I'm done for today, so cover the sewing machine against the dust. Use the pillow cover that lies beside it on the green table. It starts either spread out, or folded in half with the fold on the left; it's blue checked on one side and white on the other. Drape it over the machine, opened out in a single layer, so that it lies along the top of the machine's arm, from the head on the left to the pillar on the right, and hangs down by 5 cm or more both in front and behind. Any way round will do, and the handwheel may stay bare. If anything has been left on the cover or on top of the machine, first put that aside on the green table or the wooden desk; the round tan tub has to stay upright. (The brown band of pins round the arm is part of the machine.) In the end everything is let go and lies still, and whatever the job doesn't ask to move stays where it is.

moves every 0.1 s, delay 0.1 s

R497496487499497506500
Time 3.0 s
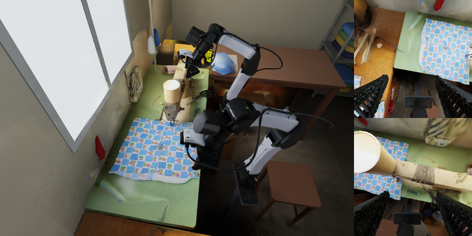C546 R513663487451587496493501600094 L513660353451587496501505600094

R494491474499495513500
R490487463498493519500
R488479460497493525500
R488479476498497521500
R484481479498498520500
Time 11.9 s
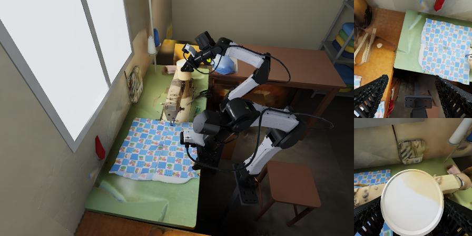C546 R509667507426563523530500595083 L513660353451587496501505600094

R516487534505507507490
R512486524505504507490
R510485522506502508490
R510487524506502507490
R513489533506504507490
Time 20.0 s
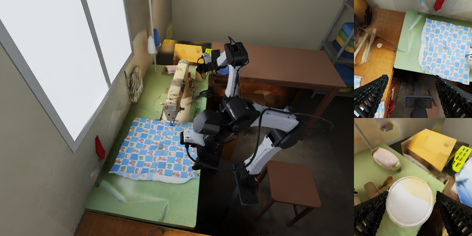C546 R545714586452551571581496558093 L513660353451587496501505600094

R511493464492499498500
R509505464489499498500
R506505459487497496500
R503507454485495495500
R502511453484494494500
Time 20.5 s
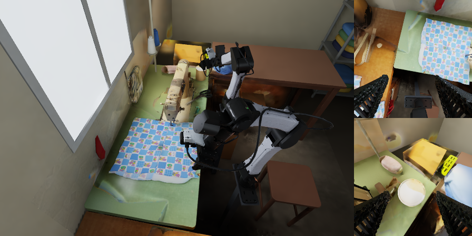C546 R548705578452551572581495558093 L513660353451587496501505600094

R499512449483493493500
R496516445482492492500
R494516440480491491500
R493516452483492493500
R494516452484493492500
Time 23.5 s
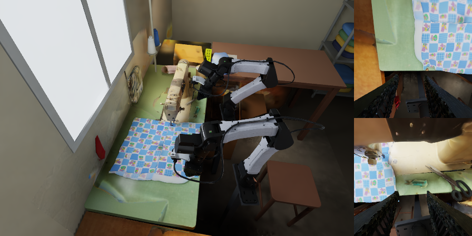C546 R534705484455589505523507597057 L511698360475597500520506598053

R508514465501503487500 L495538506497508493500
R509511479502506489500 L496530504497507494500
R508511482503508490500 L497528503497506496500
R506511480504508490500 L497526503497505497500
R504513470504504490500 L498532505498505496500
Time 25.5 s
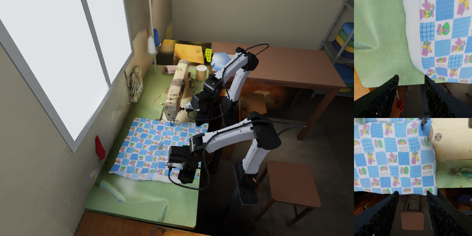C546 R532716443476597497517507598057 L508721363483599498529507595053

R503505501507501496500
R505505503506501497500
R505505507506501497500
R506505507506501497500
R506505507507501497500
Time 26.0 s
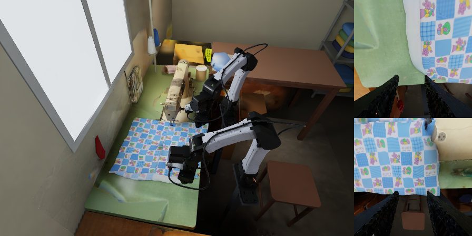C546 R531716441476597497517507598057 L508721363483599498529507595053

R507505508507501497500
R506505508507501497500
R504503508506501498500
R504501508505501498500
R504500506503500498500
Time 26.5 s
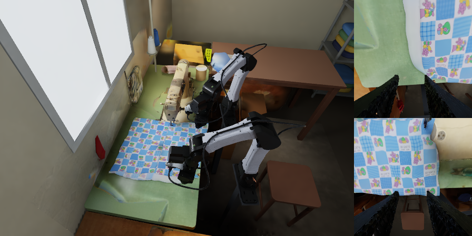C546 R531717441477597501518503598057 L508722363483599498529507595053

R503500504
R502500502
hold
hold
hold
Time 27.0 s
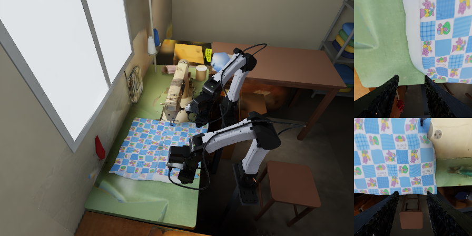C546 R532717442478598503518501598057 L508722363483599498529507595053

hold
L500508500500500497500
L500517500500500494500
L500525500500500492500
L499525500500500492500
L497521500500500495500
L495514500
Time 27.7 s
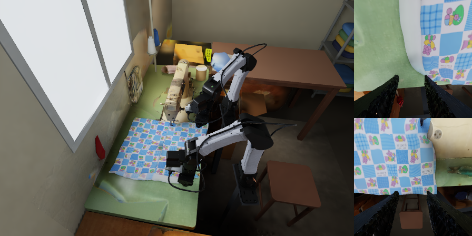C546 R532717442478598503518501598057 L510729363494600498530504595053

L494512499500500499500
L495513499
L496515499500500498500
L497516499500500497500
L497516499
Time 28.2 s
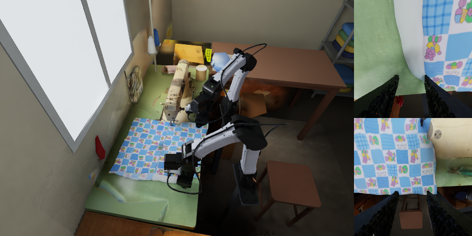C546 R532717442478598503518501598057 L510734363496600498530503595053

L497515499500500497500
L498513499500500497500
L499511499500500497500
L499509499500499497460
L499508499500499497460
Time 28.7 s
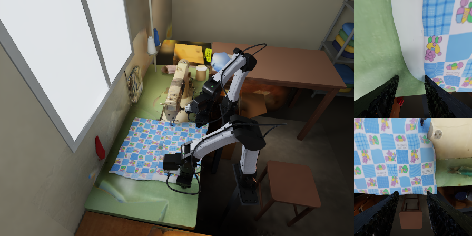C546 R532717442478598503518501598057 L510734365498600501531500595034

L498508494497499498466
L499509491497498498486
L500510493498498498500
L500510494499498498500
L500510494499498498500
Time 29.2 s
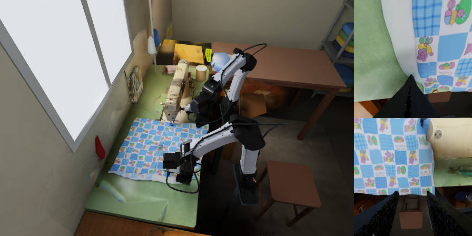C546 R532717442478598502518501598057 L509734365497600500532501595000

L501510494499498497500
L501510494499498497500
L501509494499498497500
L500508494499498498500
L499508494499498498500
L500500500500500500500
hold
hold
hold
L500500498
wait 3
L500500498
hold
hold
L500500498
L500492497
L499483495
L497483491500498499540
L493484488499498499540
L493486490499498500539
L493490489499497500515
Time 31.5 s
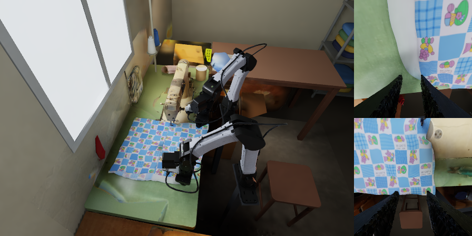C546 R532717442478598502518501598057 L508731364497600499533501595042

L495493489500497498508
L494494488500497498500
L493494488499497498500
L494495488499497498500
L494495488499497498500
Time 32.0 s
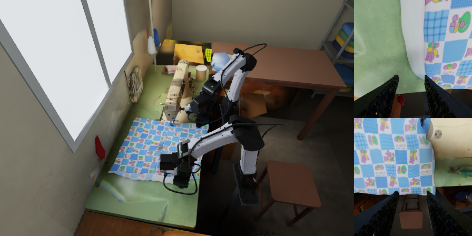C546 R532717442478598502518501598057 L506730362497600499531502595053

L495496489499497498500
L497496492
L499497494
L499496495
L499496495
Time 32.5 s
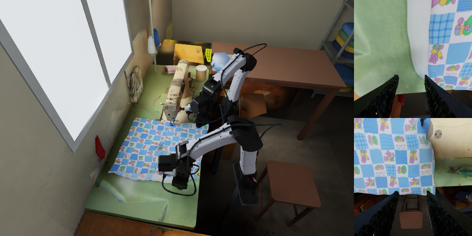C546 R532717442478598502518501598057 L505730360498600498530502595053

L499496495
L499497495
L500498496
L501500498
hold
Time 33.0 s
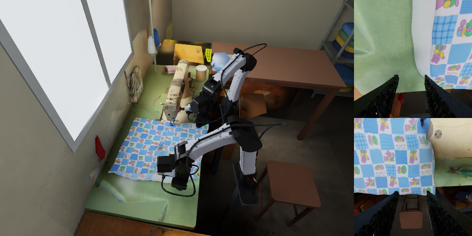C546 R532717442478598502518501598057 L504729359499600498528502596053

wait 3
L499504500
L500509500
L499513500
L499516500
L499518500
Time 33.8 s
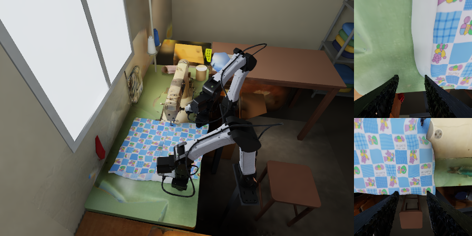C546 R532717442478598502518501598057 L505730359500600498528502596053

L500519500
L499518500
L498515500
L498513500
L499514500500500502460
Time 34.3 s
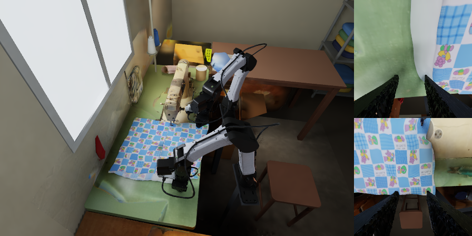C546 R532717442478598502518501598057 L505734359501600498528501596053

L499514500500500502460
L500514497498500501465
L500514493496500501485
L500514492496500501492
L500514492496500501492
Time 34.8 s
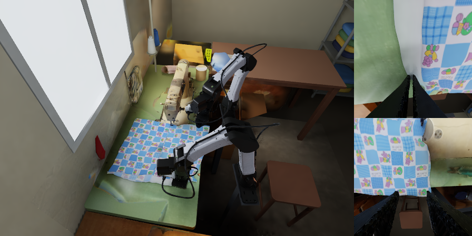C546 R532717442478598502518501598057 L505734361501600503529497596008

L500514493496500501492
L500514493496500501492
L500514493496500501492
L500514493496500501492
L500514493496500501492
L500500500500500500492
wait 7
R494503487497500498500 L495498486
R489506473495500495500 L491496472
R488506471494500494500 L490495470
R485507467492500494500 L490495466500499500492
R483507466490500494500 L492496466
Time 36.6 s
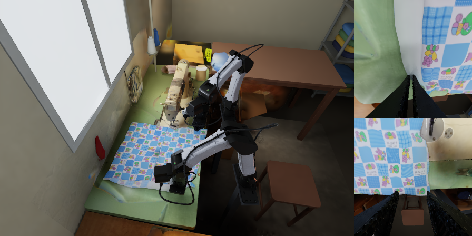C546 R529719436483599500517503598057 L502733353499600502527499596008

R485507471491500494500 L494497473
R479509480494500496500 L495497471501500499492
R475509489496500498500 L495497474501500498492
R472510493 L494497475
R481508495 L497498483
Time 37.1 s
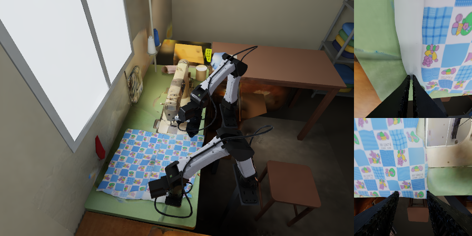C546 R521722428488599493518509598057 L497732339499600501525499597008

R491504497 L500498487501500499492
R498501498 L501498490
R499501498 L499498488
L499498488
L499498491
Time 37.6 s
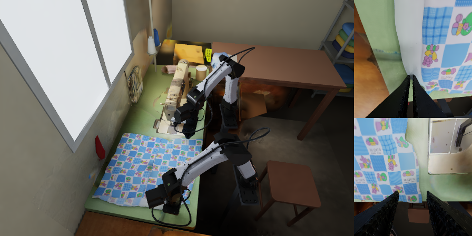C546 R518723427488599493518509598057 L496732333499600501524499597008

L500498493501499499492
L500498494
L500499493
L499499494
L500499497
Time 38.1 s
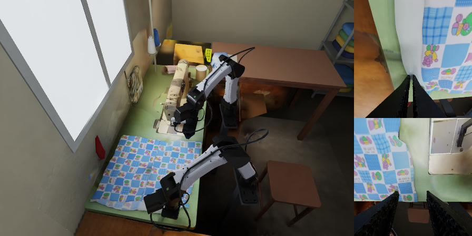C546 R518723427489599492517510598057 L495732329499600501524499597008

hold
L502498501
L502498501
L502498501
L502499501
L502500501
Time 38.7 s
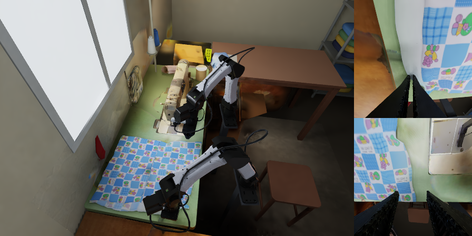C546 R518724427489599492517510598057 L494732328499600501524499597008

L502500501
hold
hold
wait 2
R500507501502501498500
R500516502503501496500
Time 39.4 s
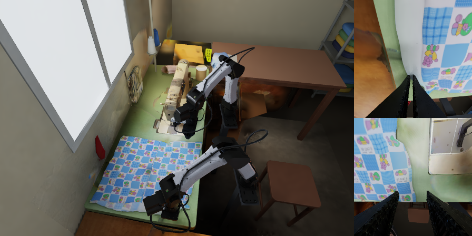C546 R518724427489599492517510598057 L495732328500600502523498597008

R500517501503501496500
R501518502503500496500
R501516501502500497500
R501516501502500497500
R501514501502500497500
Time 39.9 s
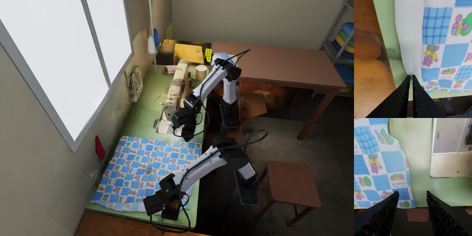C546 R517730427493600496518506598057 L495732328500600502523498597008

R502513502502500497500
R502513502
R502514502502500498500
R503516502502500497500
R504517503503500496500
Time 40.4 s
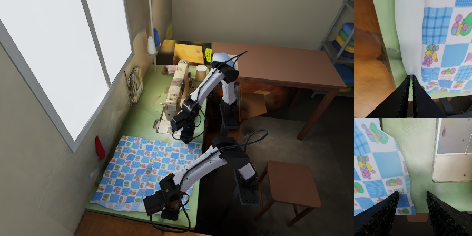C546 R516735427495600497518504598057 L495732328500600502523498597008

R505513503502500497500
R505511503502500497500
R505510503502500498460
R505510504502500497460
R507510508505500497462
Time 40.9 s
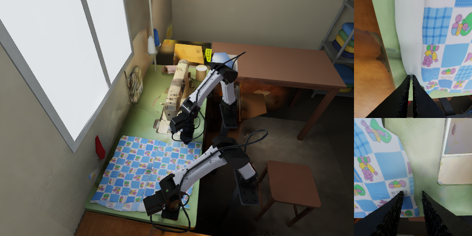C546 R516736425496600494518506598029 L495732328500600503523498597008

R509511511506500497481
R509511508505500497490
R507510508504501498490
R507509507504501498490
R506509508504501498490
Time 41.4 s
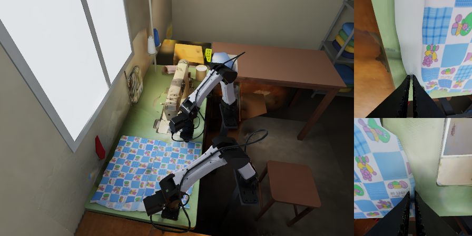C546 R516737426497600496517505598010 L495732328500600503523497597008

R506509508504501498490
R506509508504501498490
R507508507504501498490
R500500500500500500491
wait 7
R495478500502501505491 L494480500501500505492
R489455501503501511491 L489459501503500511492
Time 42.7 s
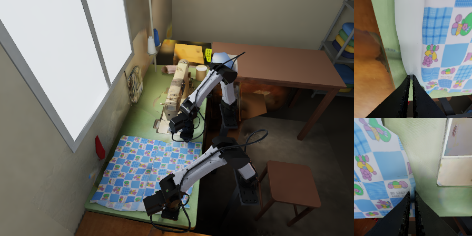C546 R516737426497600496516505599010 L495732328500600503523497597008

R483433502505501516491 L484440501504500516492
R479416505506502521491 L482424503506500520492
R484430507505502517491 L488435503505500516492
R484432514507504517491 L486434506506500517492
R484435519509504517491 L484435508507500518492
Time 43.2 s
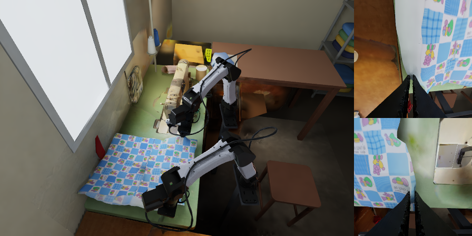C546 R509719423482598496512507599010 L489716327486599505524499597008

R474425519509504522491 L474428510507500523492
R464415519508504529491 L463417511507500530492
R468429517505505526491 L463429509505500529492
R460427519505506530491 L450422510504501535492
R465441516503507526491 L451433507503501534492
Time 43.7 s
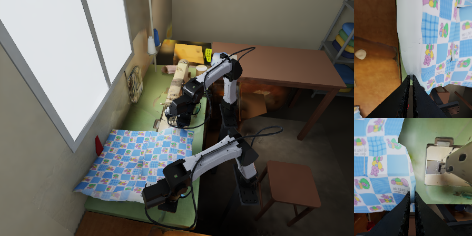C546 R504703426470595504508498600010 L489702329481597512521492597008

R468448512500508524491 L451440505502502533492
R458437512499508529491 L438429507502502540492
R459440511498508528491 L438431506501502539492
R461443510497509528491 L439434505501502539492
R465452509496509525491 L440441505501502538492
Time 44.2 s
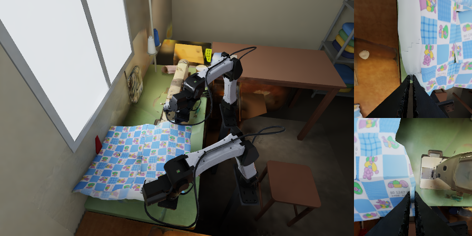C546 R501697427463593508505494600009 L488696330478597513521492597008

R467456508495510524491 L441445505501503537492
R467456507495510524491 L441445505500503537492
R467456507494510523491 L441445505500503537492
R469458506494509522491 L442446505501503536492
R466447506496506525492 L447435511502503535500
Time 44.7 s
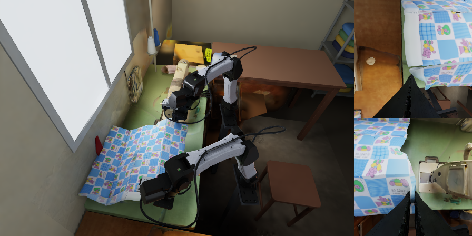C546 R495693429455589509511495599009 L480692329465593512522495597000

R470443507501501524492 L455431515504501532500
R469444513504499524492 L459434519505500530500
R500500500500500500492 L500500500500500500500
R500500500500500500492 L500500500500500500500
R504508495500499496492 L504508496500499496500
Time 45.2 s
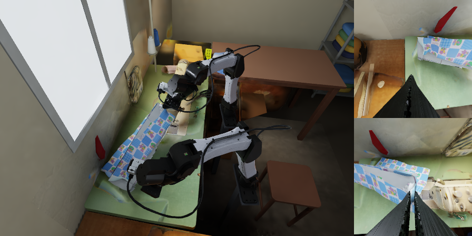C546 R483676432434574509518504598009 L467674333439578515525502597000

R504509495502497496492 L501507497
R505509494502497496492 L502507495
R505510494502496496492 L502508495500499497500
R505510495502497496492 L502508495500499497500
R505510495502497496492 L502508496500499497500
R512516491501495488492 L507507492500496495540
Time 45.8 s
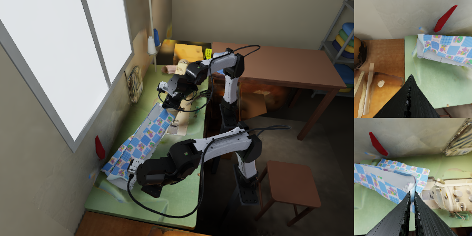C546 R483676432433574509519505598009 L467674333439578515526502597000

R519522486500494480492 L511505487499493493540
R526528481499493473492 L514504482498489491539
R532535480498493468492 L516504478498487491515
R539542482498493465492 L519509478498486489508
R543543484498493463492 L521513479499485488500
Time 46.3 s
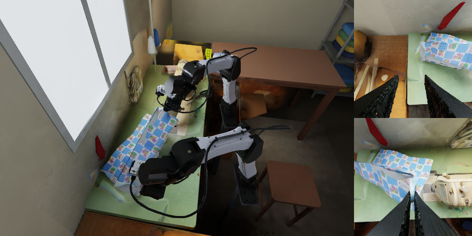C546 R486678428446584506517504599009 L471672329442581508519503598053

R548548486498493465492 L523516480499486487500
R550551489498494468492 L524517481500487486500
R551553492498496471492 L526519482500487485500
R552554493499497473492 L527522484500488484500
R543539493498497479492 L522521488501490486500
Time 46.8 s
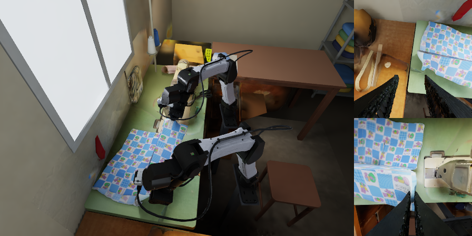C546 R497692424472596502514502599009 L478675323452588500506504600053

R541534492496498482492 L522525490501490486500
R539533492495499483492 L524529490501490486500
R536529493495499485492 L521528491501491487500
R536530493495499487492 L525533493502491486500
R537531492495500490492 L526533494502491486500
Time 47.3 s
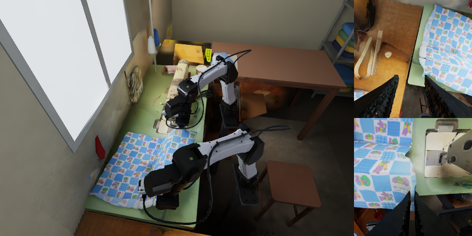C546 R508705424489599503515499599009 L484681321464593496499503600053

R534527493495500491492 L524531496502492487500
R534529494495501491492 L525531496501491488500
R533531495495502492492 L526532497500491488500
R530526496496502492492 L523528497500492490500
R530528496496502492492 L521524496499491492500
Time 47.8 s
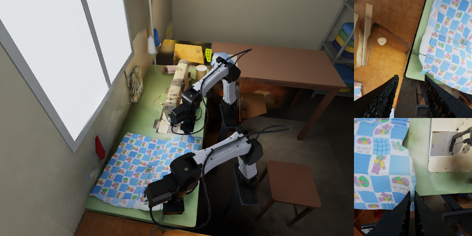C546 R517718424494600501516500599009 L493695321482598499492500600053

R529529496496503493492 L519523495498491494500
R527525498497502493492 L516519496498492495500
R525523498497502494492 L515518496498492495500
R522520498497502494492 L512515496497492496500
R523522501497502494492 L514518497498492495500
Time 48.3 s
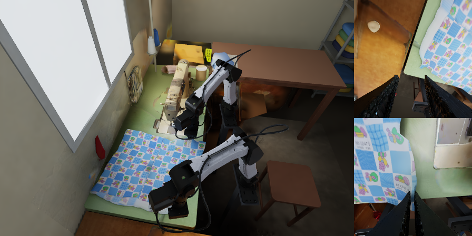C546 R521727423495600500519501598009 L497704321490599499486500599053

R521516501498501494492 L512514498498494496500
R521514501498501494492 L510512498498494497500
R520512501498501494492 L509511497498495497500
R521513501499501493492 L510513498498495497500
R521512502499501493492 L510512499498495496500
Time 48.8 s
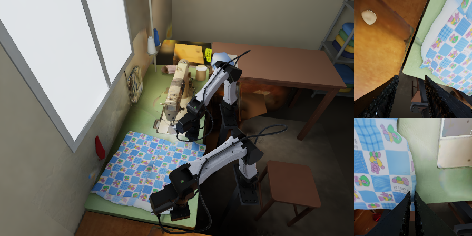C546 R522732423494600499520503598009 L499708321493600499482500598053

R521512502499501493492 L511513499499495496500
R522513503499501492492 L510512499499495496500
R522513503500500492492 L511514500499496496500
R522512503500500492492 L510512499499496496500
R522510504500500492492 L509510499499497496500
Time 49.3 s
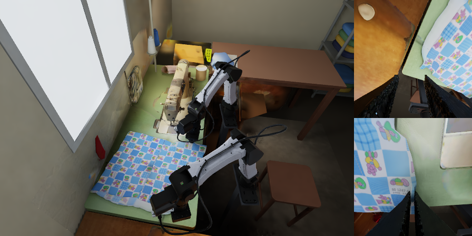C546 R523734422493600498520504598009 L500711321495600498479501598053

R521509504500500492492 L508507499499497497500
R521508504500500491492 L508507499499497497500
R521507505501500491492 L508507499499497497500
R521507505501500491492 L508507499499498497500
R519507505501500492492 L507505499499498497500
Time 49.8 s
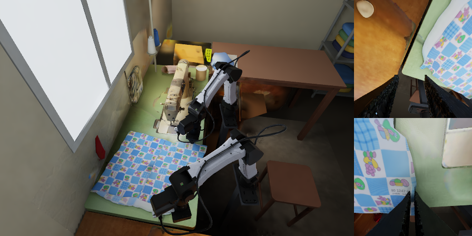C546 R524735422494600497521504598009 L501712321496600498478501598053

R516505504501500493492 L504503499
R512503504501499495492 L502500499
R510502504502499496492
R509502504502499496492
R509501504502499497492
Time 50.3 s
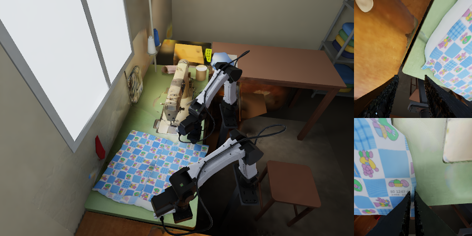C546 R526736422497600497522504598009 L502713321498600497477502597053

R508501504502499497492
R507501504502499497492
R506501504501499497492
R504501503
R503501503
